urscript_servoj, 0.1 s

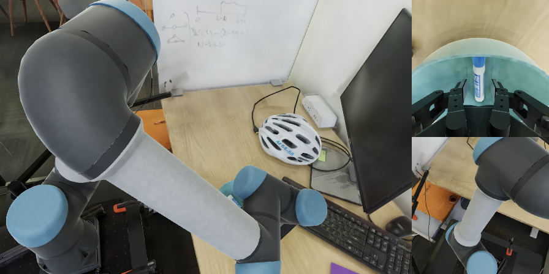R joints -211 -65 108 -109 -70 36, -47 -507 38, 49 16 -86, -32 95 -1, 38. Camera -326 -231 740, 62 -28 -73, -32 -94 8
servoj([-3.6753, -1.1389, 1.8899, -1.8952, -1.2261, 0.6294])
rq_move(141)

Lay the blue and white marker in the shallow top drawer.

servoj([-3.6695, -1.1312, 1.8990, -1.9106, -1.2261, 0.6330])
rq_move(152)
